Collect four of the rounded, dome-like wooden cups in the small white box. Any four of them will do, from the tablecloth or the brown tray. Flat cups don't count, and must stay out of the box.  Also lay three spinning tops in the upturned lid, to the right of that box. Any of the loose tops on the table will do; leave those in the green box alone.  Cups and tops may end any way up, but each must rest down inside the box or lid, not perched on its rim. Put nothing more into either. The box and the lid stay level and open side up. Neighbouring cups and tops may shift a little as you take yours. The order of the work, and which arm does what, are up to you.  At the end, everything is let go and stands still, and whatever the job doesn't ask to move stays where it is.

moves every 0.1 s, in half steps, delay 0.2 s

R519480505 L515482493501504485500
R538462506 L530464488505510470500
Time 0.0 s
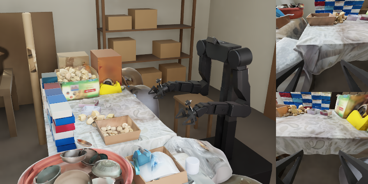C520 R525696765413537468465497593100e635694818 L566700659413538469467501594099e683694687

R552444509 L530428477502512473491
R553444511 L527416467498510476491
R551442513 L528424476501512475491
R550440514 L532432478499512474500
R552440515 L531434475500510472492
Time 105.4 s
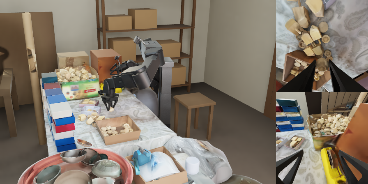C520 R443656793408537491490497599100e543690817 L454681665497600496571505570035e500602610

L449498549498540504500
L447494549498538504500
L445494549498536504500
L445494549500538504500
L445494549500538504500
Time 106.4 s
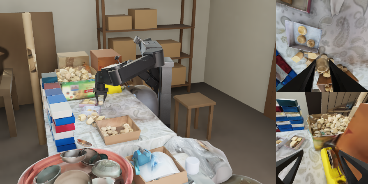C520 R443656793408537491489497599100e543690817 L436681693497600501600503505035e469603628

L447504547499516506500
L454512536
L465516525
L479512512
L485516507
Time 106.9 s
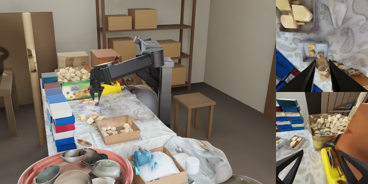C520 R443656793408537491490497599100e543690817 L426683703495600501599505491035e458603638

L488518501
L492522501
L494520501
L492516501
L492516501
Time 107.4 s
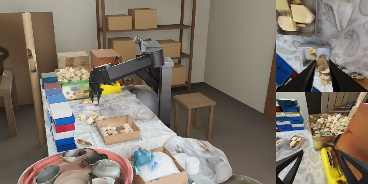C520 R443656793408537491490497599100e543690817 L426687704495600501599505491035e456606640

L490516501
L492516501
L492508499
L494504499
L492500499
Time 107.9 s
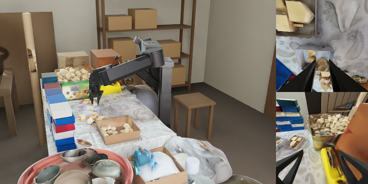C520 R443656793408537491490497599100e543690817 L425691705495600501600505492035e456608641

L492500499
L492500499
L492500499
L494500499
L496500500
hold
